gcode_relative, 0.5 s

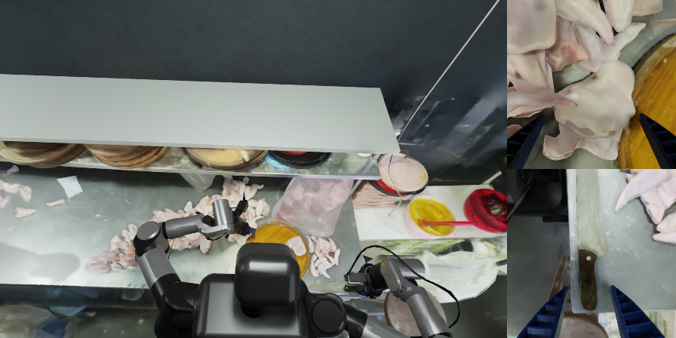R 137 -438 76, 1 18 -98, 100 1 1, 45. L 370 51 47, 20 -25 -95, -32 -93 18, 102. Camera -97 18 1280, 55 -1 -84, 2 -100 2

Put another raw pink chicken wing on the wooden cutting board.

T1 G91 G1 X0.0 Y0.0 Z0.0 A0.0 B0.0 C0.0 S45.6
T2 G91 G1 X2.4 Y-2.1 Z-9.3 A0.3 B0.1 C1.2 S102.0
